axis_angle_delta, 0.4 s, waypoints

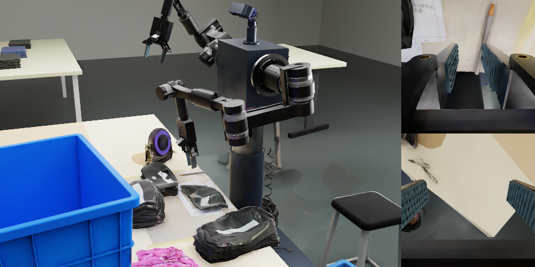R 298 -489 426, 29 -2 -96, 64 -74 21, 84. L 265 4 66, -15 1 -99, 12 -99 -2, 27. Camera 851 1742 872, -32 -88 -34, -94 34 0

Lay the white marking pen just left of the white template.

right rotation: -0.75 0.58 0.32 0.1
left position: -0.8 -2.1 0.2; rotation: -0.16 0.07 -0.98 8.1; gripper: 2.8
